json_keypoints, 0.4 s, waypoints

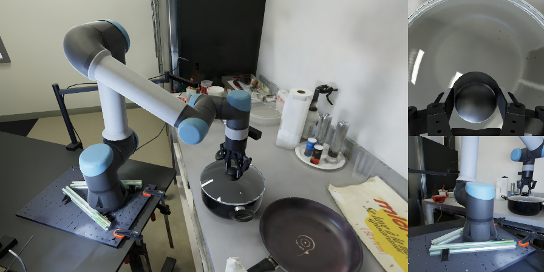R 345 -364 157, 0 0 -100, -11 -99 0, 48. Camera -227 -762 746, 61 58 -54, 69 -72 0
{"arm": {"points": [344.5, -363.9, 276.6, 348.8, -330.2, 156.5, 341.0, -397.9, 156.6]}}

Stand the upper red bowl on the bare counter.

{"arm": {"points": [348.2, -360.3, 296.6, 353.5, -318.7, 176.5, 343.5, -402.4, 176.6]}}
